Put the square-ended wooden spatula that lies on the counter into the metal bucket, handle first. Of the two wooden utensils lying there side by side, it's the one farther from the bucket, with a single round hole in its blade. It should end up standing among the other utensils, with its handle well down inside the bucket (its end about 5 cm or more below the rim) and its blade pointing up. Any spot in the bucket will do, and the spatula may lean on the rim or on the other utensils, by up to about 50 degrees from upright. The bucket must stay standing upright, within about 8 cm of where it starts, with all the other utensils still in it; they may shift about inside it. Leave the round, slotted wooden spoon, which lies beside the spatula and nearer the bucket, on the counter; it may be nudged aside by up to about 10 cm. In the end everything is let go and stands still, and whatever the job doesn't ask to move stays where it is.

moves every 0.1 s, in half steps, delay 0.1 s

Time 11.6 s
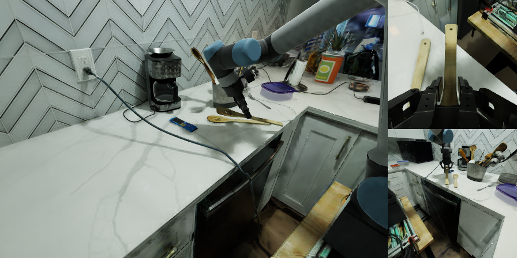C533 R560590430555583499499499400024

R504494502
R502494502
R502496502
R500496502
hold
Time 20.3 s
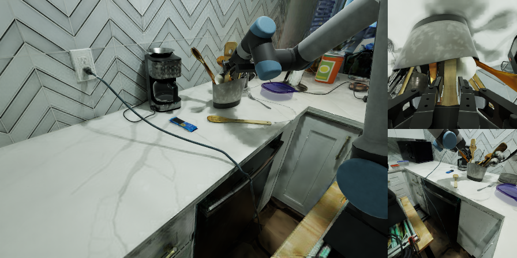C533 R544563483480570568404500472024

R498506500
R500502500
hold
hold
hold
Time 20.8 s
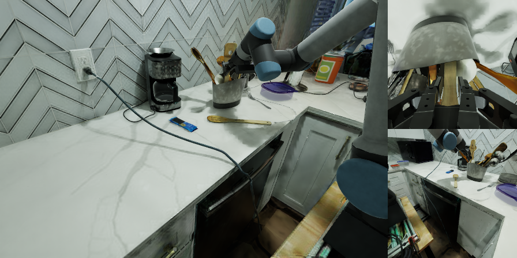C533 R544564483480571568404500472024

R500498498500500500524
R500498498500500500524
R500498498500500500524
R500498498500500500524
R503492488500500500518
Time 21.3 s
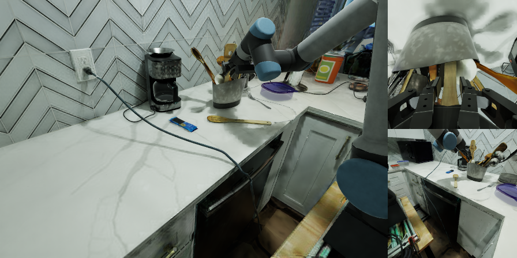C533 R544564483480571568404500472037

R509486479
R512482471
R514478467
R516474465
R516472465
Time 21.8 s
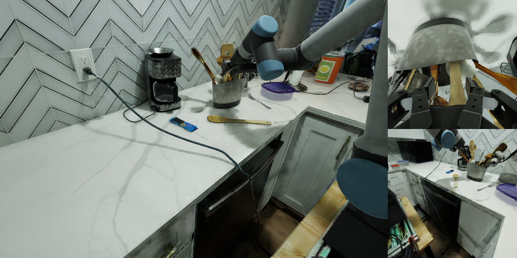C533 R545562480480571568404500472047

R516470465
R514476473
R514474473500500500537
R514474473500500500537
R516472471500500500537
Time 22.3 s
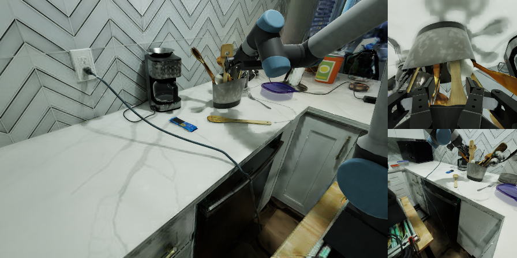C533 R547558475480571568404500472048

R518470469500500500537
R516476475500500500524
R513484483500500500509
R509490491
R506496496
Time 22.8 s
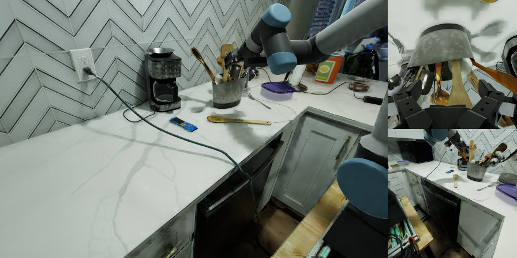C533 R549554471480570568404501471085

R504498500
hold
hold
hold
hold
